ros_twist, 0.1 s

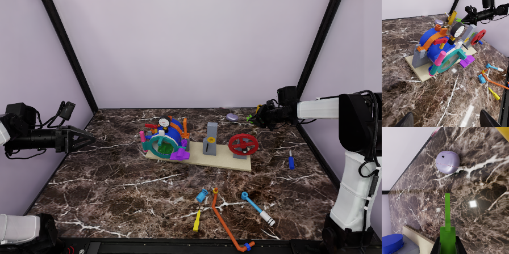R 501 -279 102, 57 54 -62, -19 -65 -74, 13. L 264 323 221, 43 -82 -38, -72 -56 41, 71. Camera -173 -25 634, 76 3 -65, 2 -100 -2

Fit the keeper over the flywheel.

right_twist: {linear: {x: -0.040, y: 0.031, z: 0.060}, angular: {x: 0.37, y: 0.51, z: -0.25}}
right_gripper: {position: 0.000}
left_twist: {linear: {x: 0.000, y: 0.000, z: 0.000}, angular: {x: 0.00, y: 0.00, z: 0.00}}
left_gripper: {position: 0.070}
